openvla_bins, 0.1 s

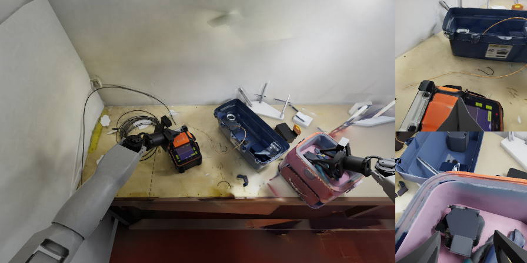R 509 105 810, -58 -12 81, 70 -58 41, 56. L -88 9 863, 72 -21 67, 62 63 -47, 0. Base. Head 0 54. Camera 913, -1 -59 -81

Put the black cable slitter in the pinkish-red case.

130 118 117 127 135 131 160 128 128 128 128 128 128 0 128 128 128 128 128
